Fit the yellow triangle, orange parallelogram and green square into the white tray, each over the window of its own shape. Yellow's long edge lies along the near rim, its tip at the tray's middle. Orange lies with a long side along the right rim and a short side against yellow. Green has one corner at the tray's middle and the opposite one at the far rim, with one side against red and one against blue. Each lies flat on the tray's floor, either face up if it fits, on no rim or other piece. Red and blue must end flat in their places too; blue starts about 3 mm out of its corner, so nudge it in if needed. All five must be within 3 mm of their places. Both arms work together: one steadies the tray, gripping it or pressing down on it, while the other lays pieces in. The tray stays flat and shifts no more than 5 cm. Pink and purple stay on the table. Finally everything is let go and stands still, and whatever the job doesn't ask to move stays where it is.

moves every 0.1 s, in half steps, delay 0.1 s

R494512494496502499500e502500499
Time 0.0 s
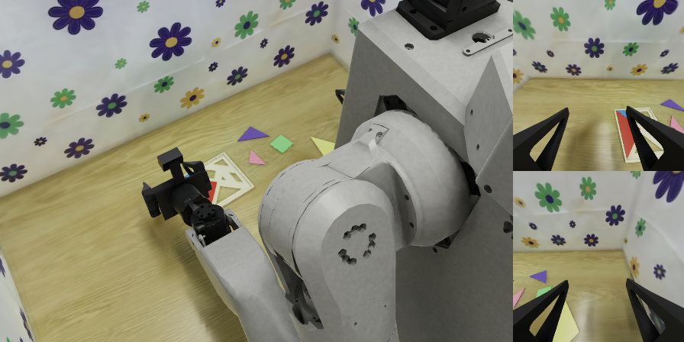C554 R558732478452536580586502551089e635721339 L452733414449536578584501554089e541721283

R480546479489504498500e510498503
R462588452477506495500e518496504
R454622427469508489500e525494504
R465630415467508484500e529494505
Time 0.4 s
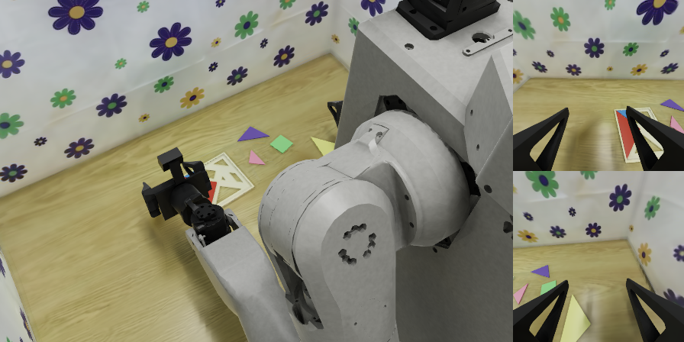C554 R551745470458548577589506545089e636720339 L452733414449536578584501554089e541721283

R476614417473504482500e527494506
R491576442482502485500e520496504
R501532477494500494500e512498504
R506506500
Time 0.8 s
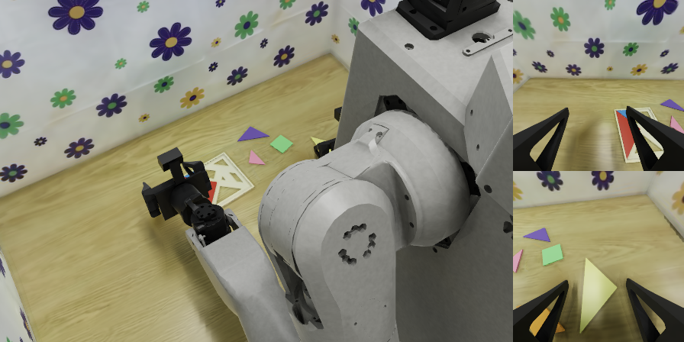C554 R547762457464563569590505543089e639719339 L452733414449536578584501554089e541721283

R506498504
R503500503
hold
hold
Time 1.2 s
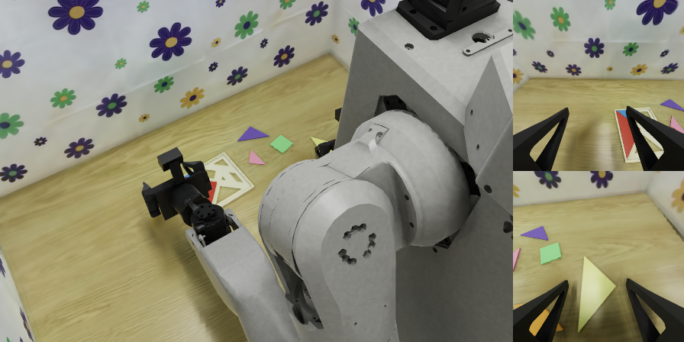C554 R548762458464562570590505542089e640719339 L452733414449536578584501554089e541721283

hold
hold
hold
R499510498500500500489 L503510503497512499460
R499518498500500500489 L508518506496526499460
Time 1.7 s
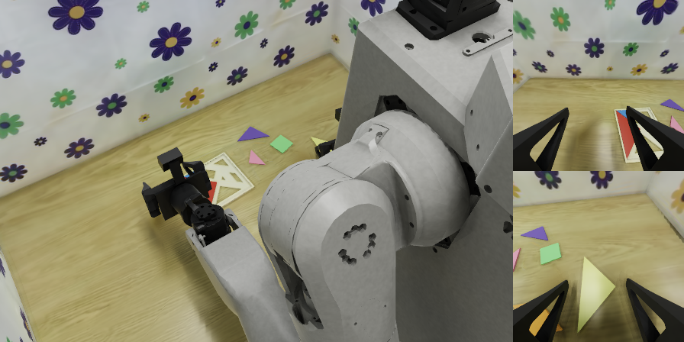C554 R547762458464562570590505542084e640719339 L453733415452536580586500552076e538721281

R499520498499502498494 L506526506494538500460
R499514498 L499522503492530503475
R498508501 L500522506492532503491
R498504501 L503516508496528501500
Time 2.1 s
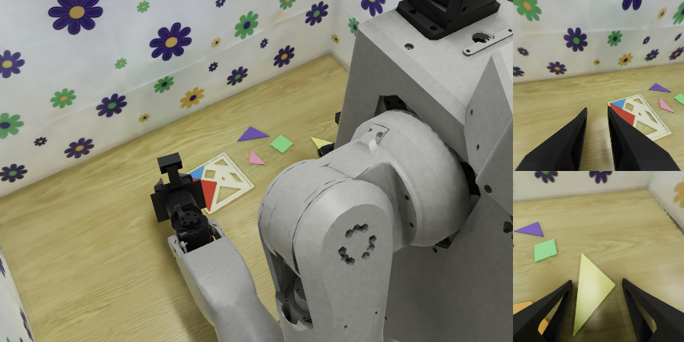C554 R548765458465562570591504542077e640719339 L454738416469540586594501533031e527720276

R498506501 L508518510496536501500
R498504501 L501516504495528504500
R498506501 L503520508492534503500
L502514506494528502500
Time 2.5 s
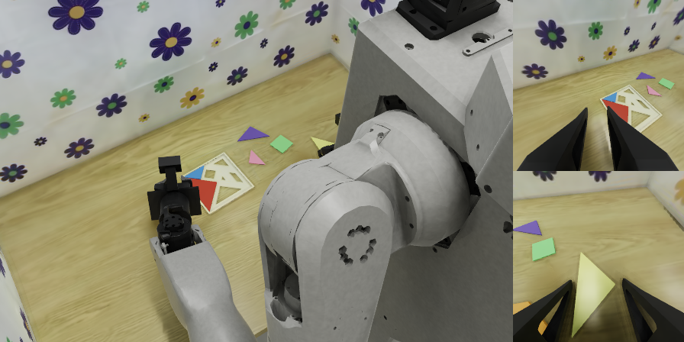C554 R548766458465562570591504542077e640719339 L457742417489543590599502511030e513718272

R498504501 L506518511495536504500
R498502501 L498514507497528505500
R498504501 L503522509493540504500
L508526512491552505500
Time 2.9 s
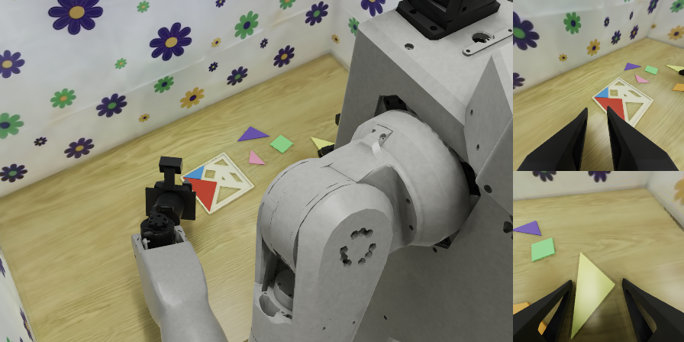C554 R548766458465562570591504542077e640719339 L459746419511546588599503486030e495715272

L514530516490564508500
L498528518493564511500
L492524520496556512500
L488514515497538510500
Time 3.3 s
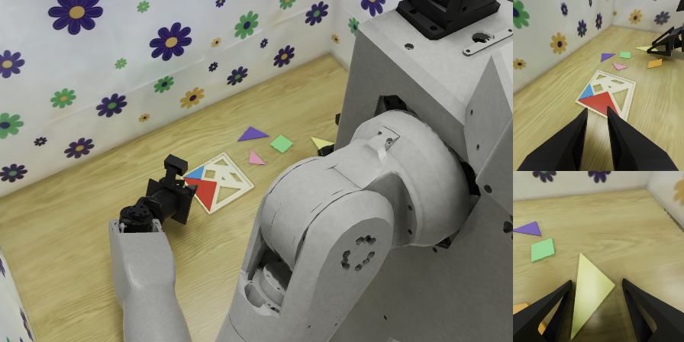C554 R548766458465561571591504542077e640719339 L464753421545552573584505445030e476712278

L496516514496536508500
L503516508497528505500
L505524513498534507500
L495512510500526506500
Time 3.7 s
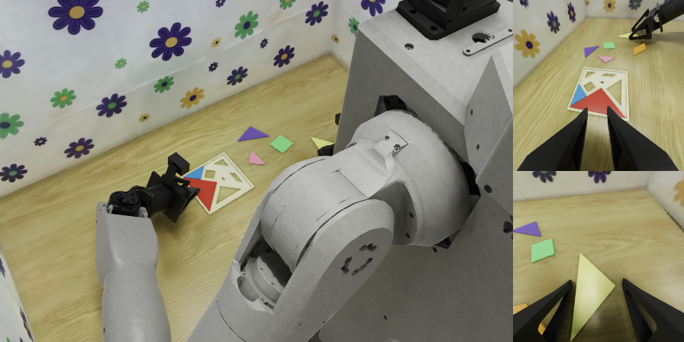C554 R548766458465561571591504542077e640719340 L466757422559554560569506428030e465710287

L494516513498522507500
L493516511499518504500
L497516505499512503500
L495506504
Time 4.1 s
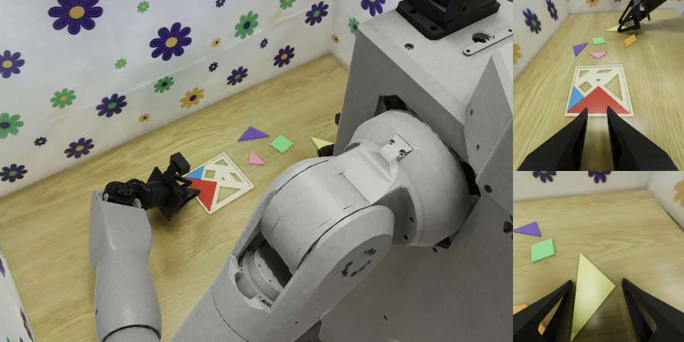C554 R548766458465561571591504542077e640719340 L466760423564557552559507420030e462710292

L496498501
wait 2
R500500500500500500494
R500500500500500500494
R502500499500500500489
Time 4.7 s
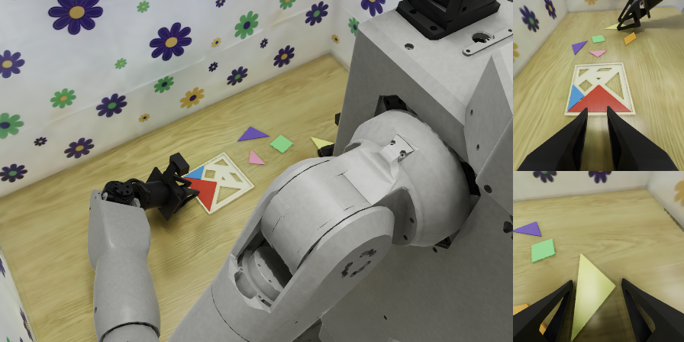C554 R548766458465561570591504542071e640719340 L465760423564557551559507419030e461710293

R504500501500500500489
R505500503500500500489
R503498503500500500489
R503498503502500499491
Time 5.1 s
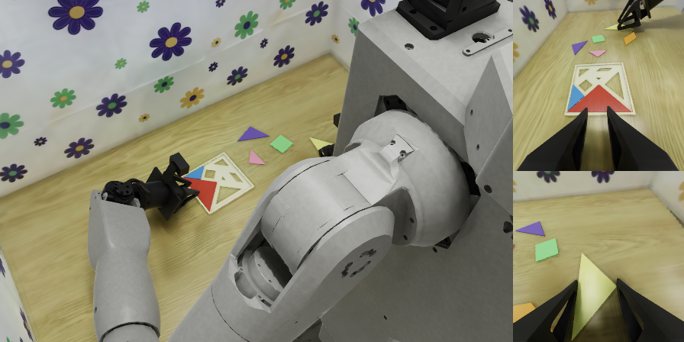C554 R547766457464561570590505543059e640720340 L465760423564557551558507419030e461710293

R503498501500500500492
R503500501500502500494
R503500501500502500494
R501490502500500500505
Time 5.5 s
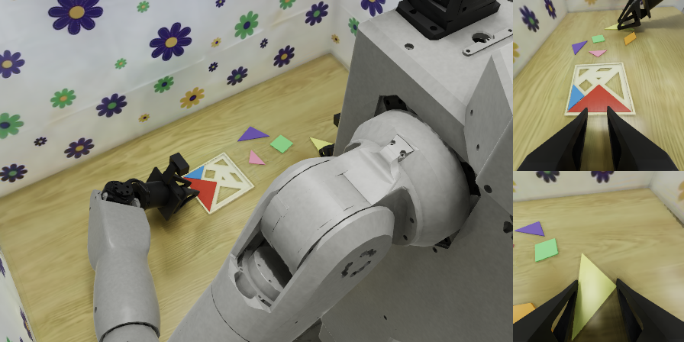C554 R547766458464562570590505543059e640720340 L465760423564557551558507419030e461710293

R503482501
R500472500
R495466497
R491468499
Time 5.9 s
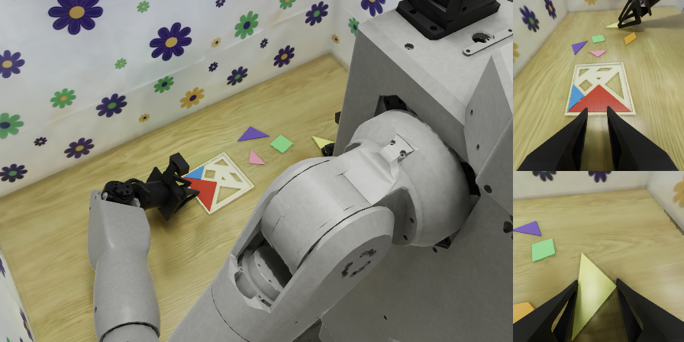C554 R549764458466563570591503542059e640719340 L465760423564557551558507419030e461710293

R491474499
R493484498
R495490497
R495494497
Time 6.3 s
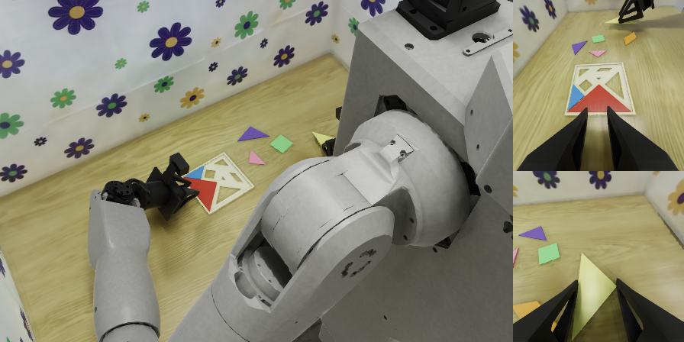C554 R548761458465563570591503542059e640719339 L465760423564557551558507419030e461710293

R495494497
R493494498
R493494498
R495496497
R497496499
R497498499
hold
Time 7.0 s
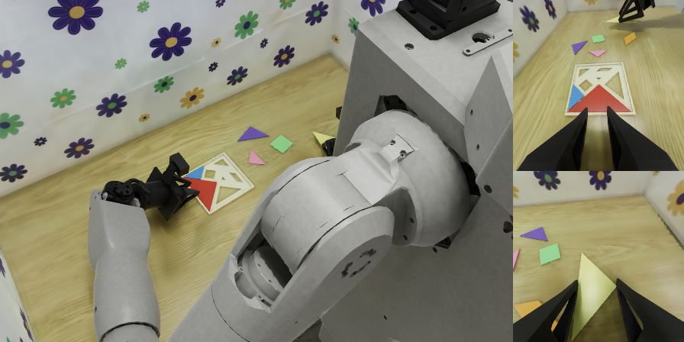C554 R548760458465562570591504542059e640719339 L465760423564557551558507419030e461710293

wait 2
L502508499
L504514501
L504518501
L505522503
L505518503
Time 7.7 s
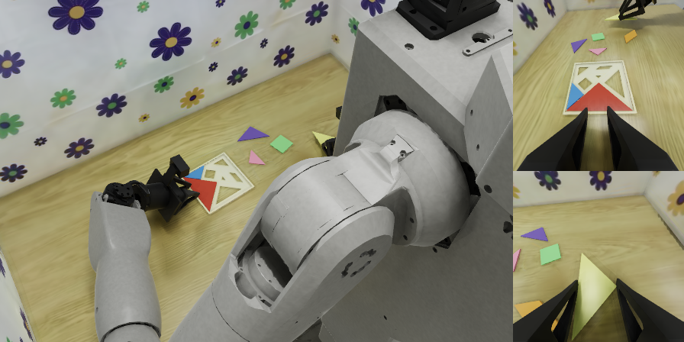C554 R548760458465562570591504542059e640719339 L465763423564557551558507419030e462711294

L503514503
L501508504
L501508502
L501508502
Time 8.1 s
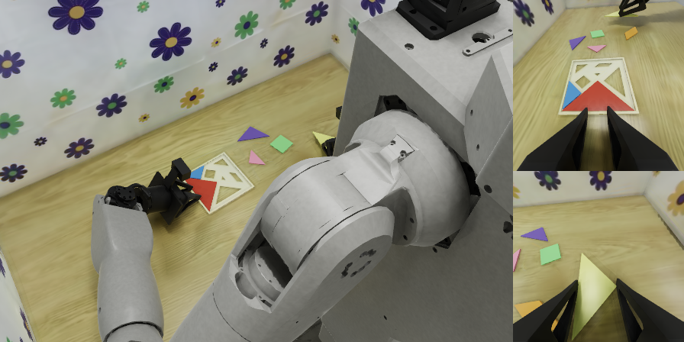C554 R548760458465562570591504542059e640719339 L466765423564557551558507419030e463711294

L503508501
L502508499
L502508499
L502508499
L502506499
L502506499
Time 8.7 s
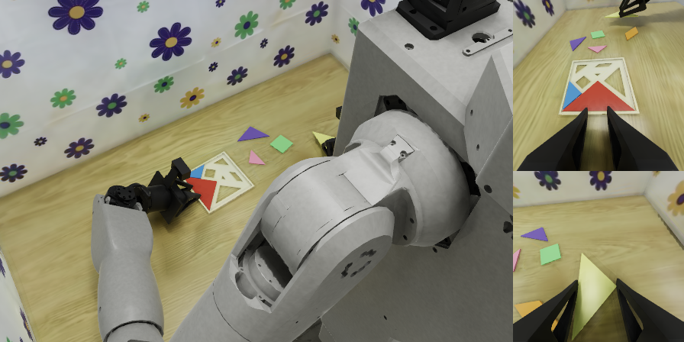C554 R548760458465562570591504542059e640719339 L465765424564556552558508419030e463711295

L501506497
L501504497
L499504498
R496500499e500500500 L499504498
R484498501503494501500e497504505 L501504497
R465496503504488505500e494508513 L501504497
R447492505505484509500e488512521 L501504497
R430490507506478511500e482516529 L501504497
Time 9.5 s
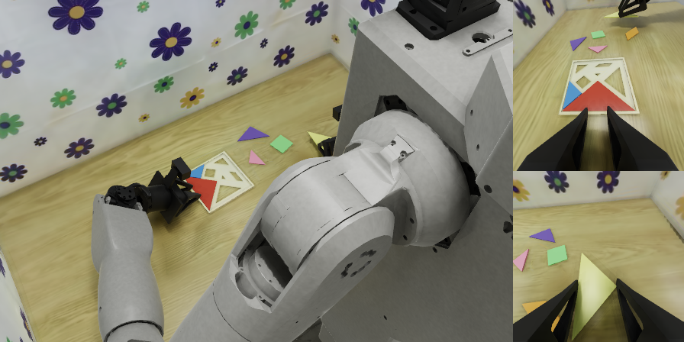C554 R542760457458560568587506548059e639720341 L466765424564556552558508419030e463711295

R418488507508472510500e479518537 L499504498
R408486504508468510500e477520544 L501504497
R399482501510466511500e474522549 L501504497
R395480496510460511500e472522554 L501504497
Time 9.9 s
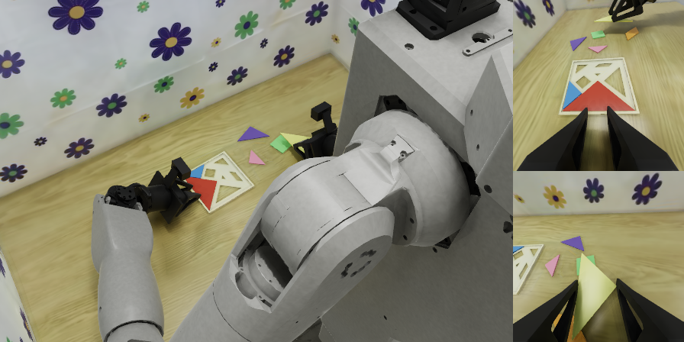C554 R524758457439553559574510567059e634724348 L465765424564556552558508419030e463711295

R393482490510456511500e471522558 L499504498
R396482485510454509500e468520562 L499504498
R396482478511452507500e467520564 L501504497
R401484470510450505500e464518567 L501504497
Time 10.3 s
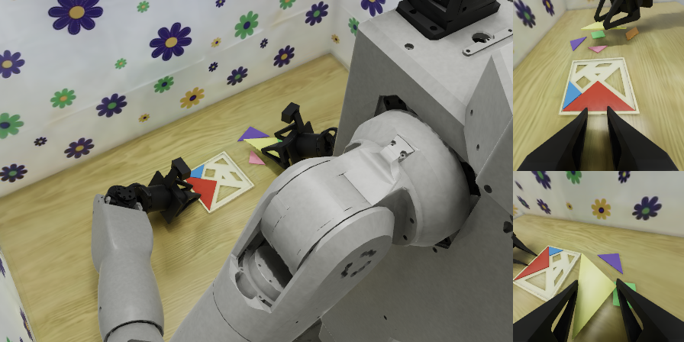C554 R503755451419545537546510588059e628728359 L465765424564556552558508419030e463711295

R408486466512448504500e464516569 L499504498
R420492464511448501500e465512571
R433498464510448499500e465510571 L501504497
R443500462509448497500e464508569 L501504497
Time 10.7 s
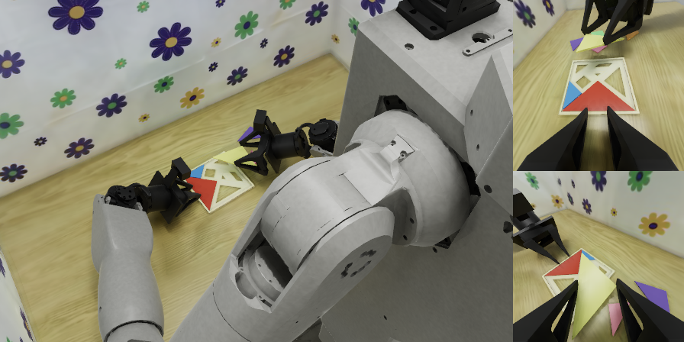C554 R486754441410543506509506599059e622730371 L465765424564556552558508419030e463711295

R454504465508450493500e464504569 L501504497
R466508467509452490500e466502567 L499504498
R478510474509454489500e467500564 L499504498
R488512479508456487500e469498559 L501504497
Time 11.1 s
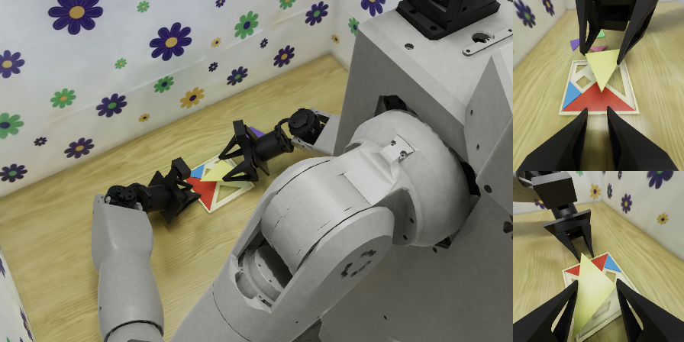C554 R480756431416548476474502597059e615731383 L465765424564556552558508419030e463711295

R495514485506460487500e472496556 L501504497
R499512490506466487500e475496551 L501504497
R504512494506470487500e479494545 L501504497
R508510497504476488500e483494537 L501504497
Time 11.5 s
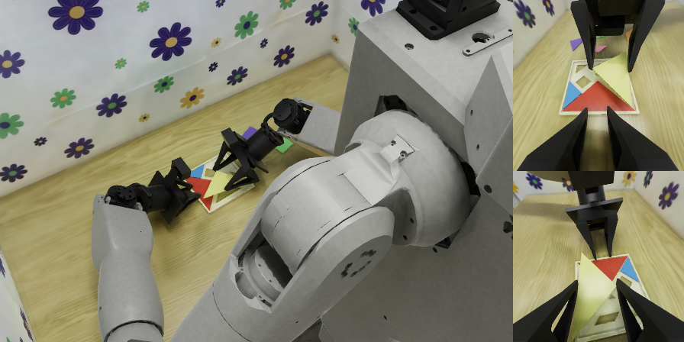C554 R480759427429557457450503586059e610730392 L465765424564556552558508419030e463711295

R509508501503480490500e487496530 L499504498
R508506504504486492500e491496522 L499504498
R503504503503492497500e494498515 L501504497
Re498498507 L501504497
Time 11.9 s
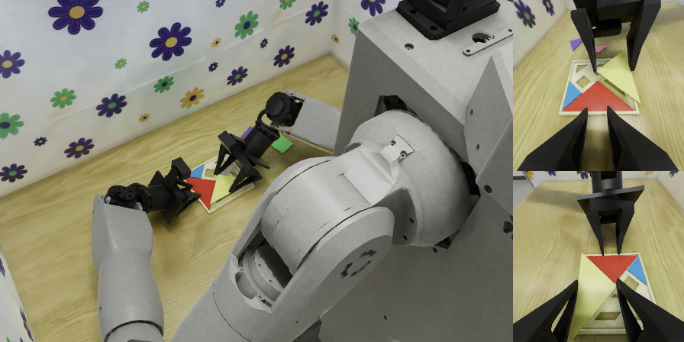C554 R481760427437561452442504581059e608729396 L466765424564556552558508419030e463711295

L501504497
L501504497
L501504497
L501504497
L499504498
L501504497
L501504497
L501504497
R500508500500500500490 L501504497
R499516503 L501504497
R499518503 L499504498
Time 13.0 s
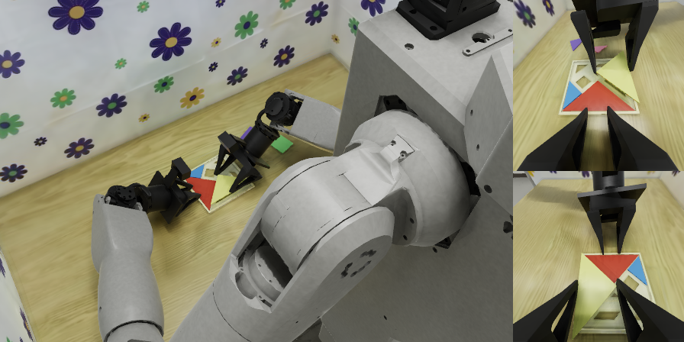C554 R481761427438561451441504580059e608729397 L465765424564556552558508419030e463711295

R499516503 L499504498
R498510501 L501504497
R496506499 L501504497
R497500499500500500514 L501504497
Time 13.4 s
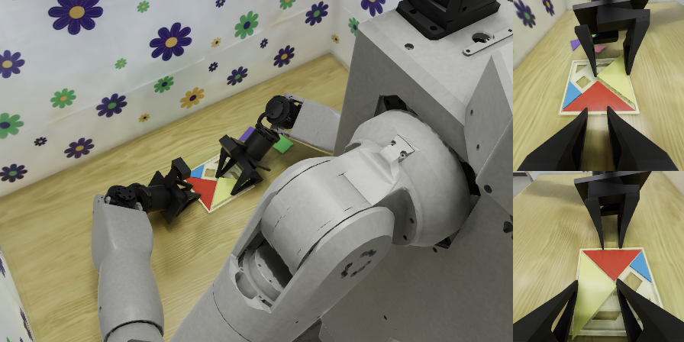C554 R482764428438561451441504580059e608729397 L465765424564556552558508419030e463711295

R497498499500500500514 L501504497
R497492499500500500512 L499504498
R496488501 L501504497
R503490497497500499500 L501504497
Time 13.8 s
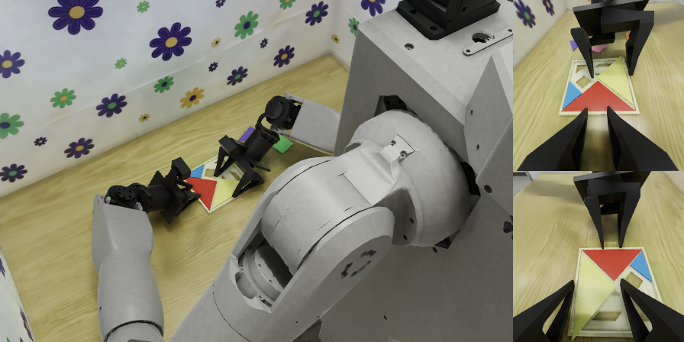C554 R482764428438561451441504580071e608729397 L466765424564556552558508419030e463711295

R510494492494500496500 L501504497
R506500492495500497460 L501504497
R502504493497500499460 L501504497
R501510496500500500472 L501504497
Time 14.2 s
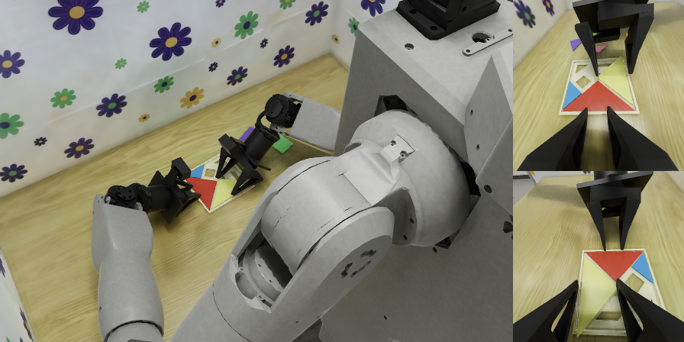C554 R482763427439561450440506580038e608729397 L466765424564556552558508419030e463711295

R499514498500500500493 L499504498
R501516496 L499504498
R501514496 L501504497
R497508492 L501504497
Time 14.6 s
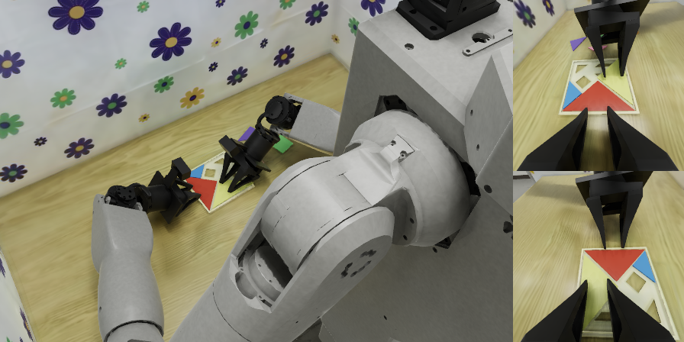C554 R482764427439561449440506580030e608729397 L466765424564556552558508419030e463711295

R497508491 L501504497
R496508489 L499504498
R497508486 L501504497
R497508484 L499504498
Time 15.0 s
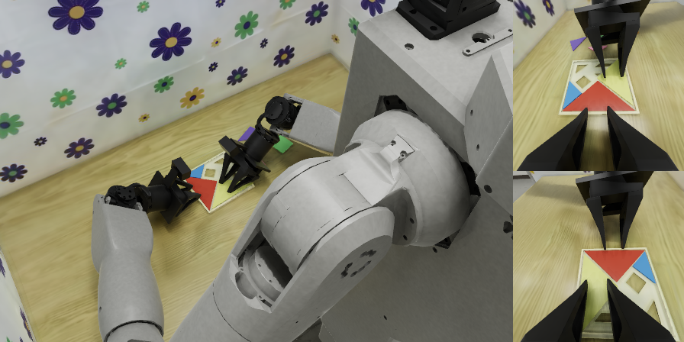C554 R482764426439561450440506580030e608729397 L466765424564556552558508419030e463711295

R496508482 L499504498
R497508486 L501504497
R501508489 L501504497
R502506493 L501504497
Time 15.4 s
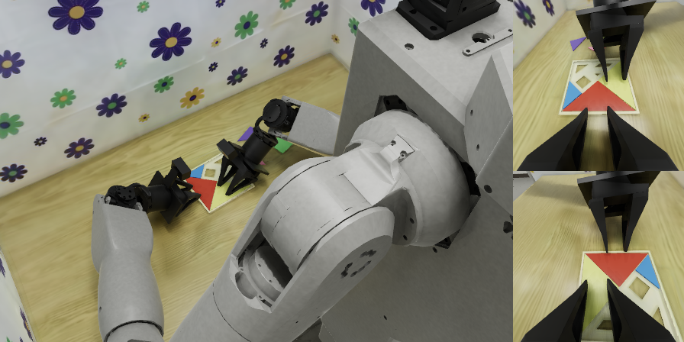C554 R481765425439561450440506580030e607729396 L466765424564556552558508419030e463711295

R503506495 L499504498
R503506495 L501504497
R503506495 L501504497
R503506495 L499504498
R503504495 L501504497
R501504497 L501504497
R501504497 L501504497
R502504499 L501504497
L499504498
R505504503 L499504498
R508504506 L501504497
R506502504 L501504497
R503500503 L501504497
L499504498
L501504497
L501504497
L501504497
L501504497
L501504497
L499504498
R501498504 L499504498
L501504497
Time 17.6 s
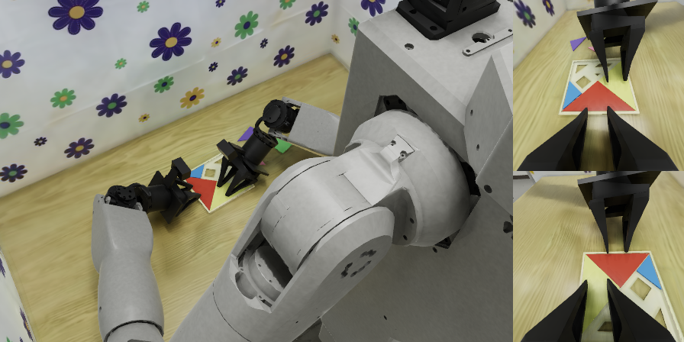C554 R481765424439561449440506580030e607729396 L466765424564556552558508419030e463711295

L501504497
L501504497
L501504497
L499504498
L501504497
L501504497
L501504497
R492490503 L499504498
R487480505 L501504497
R487474505 L499504498
R488470502 L501504497
R489474499 L501504497
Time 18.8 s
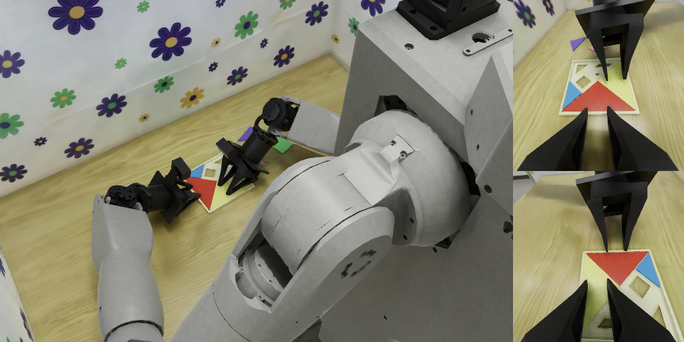C554 R481764425440562449441508580030e607729397 L466765424564556552558508419030e463711295

R491476499 L501504497
R491482499501500502530 L499504498
R492484501501500502530 L501504497
R492486501501500502518 L501504497
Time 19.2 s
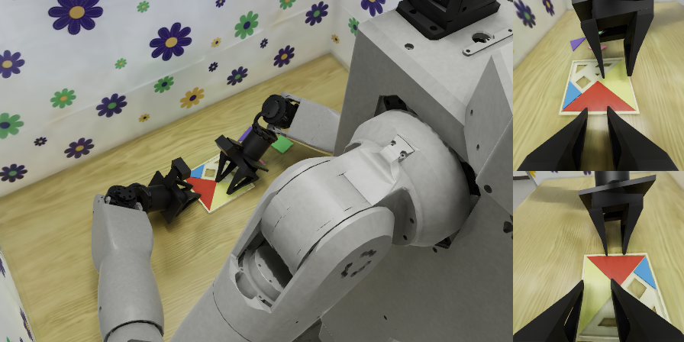C554 R481762425440562449441508580057e607729397 L466765424564556552558508419030e463711295

R491488499 L501504497
R494490500 L501504497
R493490498 L499504498
R494490500 L501504497
R494492500 L501504497
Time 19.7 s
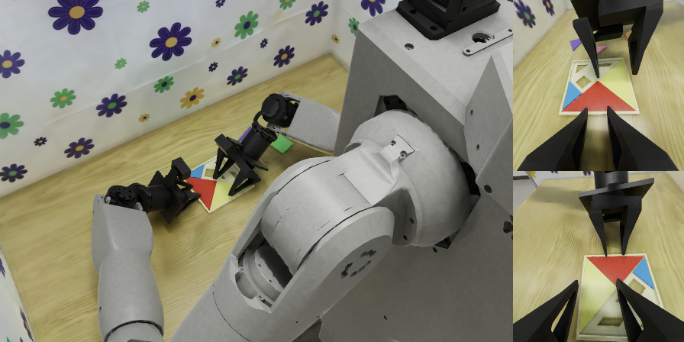C554 R481761425440562449441508580059e607729397 L466765424564556552558508419030e463711295

R496496499 L501504497
R497498499 L499504498
L499504498
L501504497
R498498501499502503500e501500497 L501504497
R495496504499508504500e504502492 L501504497
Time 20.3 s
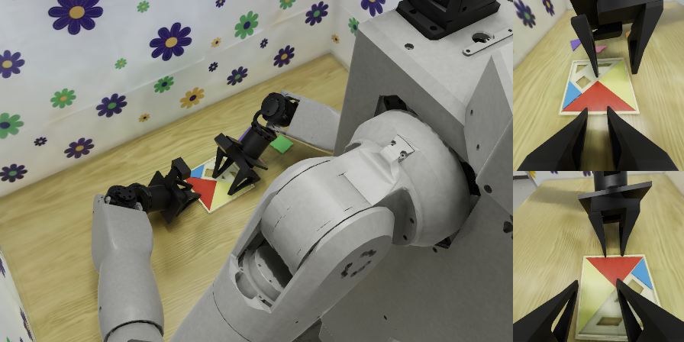C554 R480760425439561450441507580059e607729397 L466765424564556552558508419030e463711295

R491494511498518507500e509502484 L499504498
R491492516496526508500e515504476 L501504497
R493494523495532510500e521506468 L501504497
R496492531495538510500e525506462 L501504497
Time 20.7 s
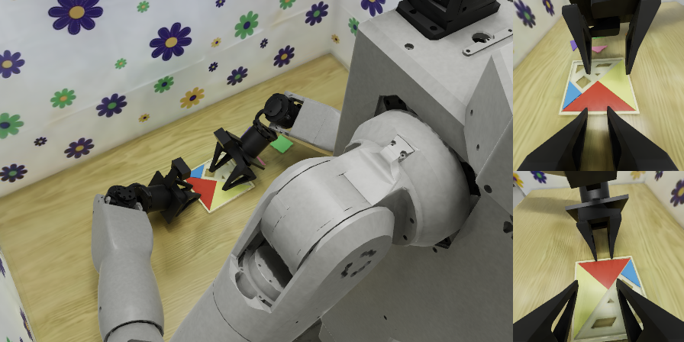C554 R477758429428557460454504589059e609730394 L466765424564556552558508419030e463711295

R502492537495544510500e530506458 L499504498
R512494542495550510500e535504452 L499504498
R527498548494552508500e538504449 L501504497
R541504552492554503500e539502447 L501504497
